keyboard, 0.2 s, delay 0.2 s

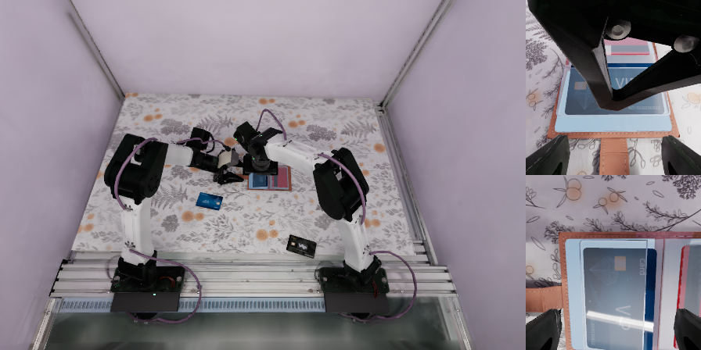R 24 798 469, 1 97 24, 100 -1 -1, 70. L -45 812 470, 90 44 -3, -2 -2 -100, 58. Camera 850, 4 87 49, 100 -4 0

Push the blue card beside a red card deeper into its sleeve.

R> a1 f7 w1 l1 x7 L> x1
